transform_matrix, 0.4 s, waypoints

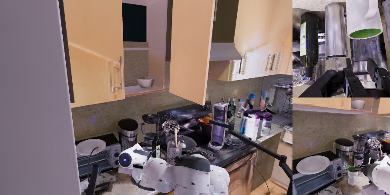R 476 117 225, 68 -55 -48, 66 75 7, 32. Camera -437 655 926, 79 -56 -27, -58 -82 0
matrix: -0.319 0.660 0.680 0.476 0.367 0.748 -0.553 0.117 -0.874 0.073 -0.481 0.225; gripper: 0.032

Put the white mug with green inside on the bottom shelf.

matrix: -0.260 0.690 0.676 0.476 0.367 0.718 -0.591 0.113 -0.893 0.095 -0.440 0.208; gripper: 0.033
